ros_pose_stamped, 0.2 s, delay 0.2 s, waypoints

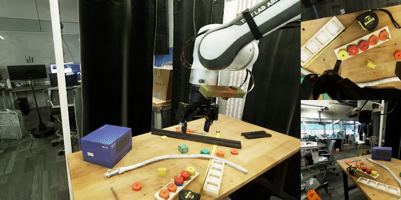R 419 -11 229, 5 11 -99, 42 90 12, 83. Camera 134 470 486, 70 -67 -24, -70 -72 -3
pose: {position: {x: 0.4188, y: -0.0114, z: 0.2293}, orientation: {x: 0.217, y: 0.974, z: 0.061, w: 0.012}}
gripper: {position: 0.0830}

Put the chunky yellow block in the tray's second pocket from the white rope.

pose: {position: {x: 0.5317, y: 0.0045, z: 0.1093}, orientation: {x: 0.404, y: 0.915, z: 0.006, w: -0.002}}
